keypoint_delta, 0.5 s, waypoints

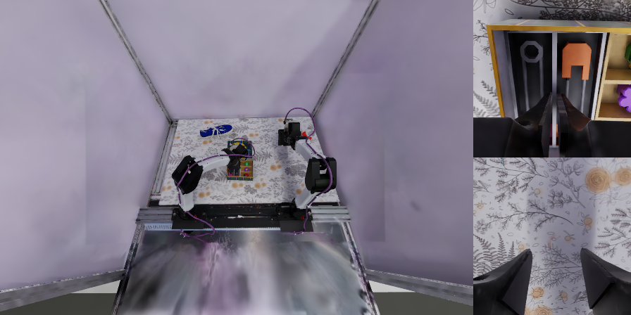R 292 843 611, -4 71 70, 100 0 5, 50. L -35 915 457, 1 91 42, 100 0 -3, 4. Camera 958, -2 86 50, 100 2 0

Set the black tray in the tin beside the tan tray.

R500500500500499500500499500 L498504498515502495486501497
